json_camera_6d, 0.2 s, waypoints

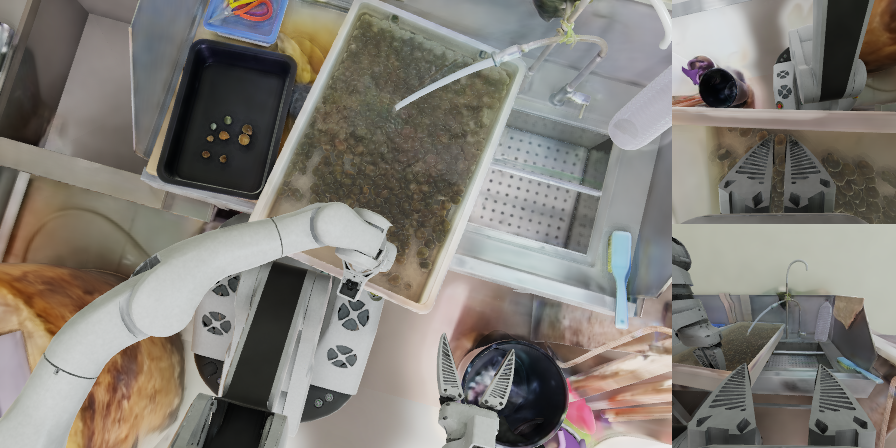R 265 232 1128, 21 -85 48, 97 23 0, 119. L 73 78 1281, 9 15 98, -91 -38 15, 21. Camera 1400, 0 -11 -99
{"right": {"position": [0.265, 0.232, 1.128], "rotation": [0.109, -0.465, -0.878, 0.972, 0.234, -0.004], "gripper": 0.119}, "left": {"position": [0.073, 0.078, 1.281], "rotation": [-0.398, 0.912, -0.104, -0.913, -0.381, 0.147], "gripper": 0.021}}

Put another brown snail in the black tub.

{"right": {"position": [0.265, 0.232, 1.128], "rotation": [0.109, -0.465, -0.879, 0.972, 0.235, -0.004], "gripper": 0.119}, "left": {"position": [0.072, 0.076, 1.282], "rotation": [-0.398, 0.912, -0.103, -0.913, -0.382, 0.145], "gripper": 0.019}}
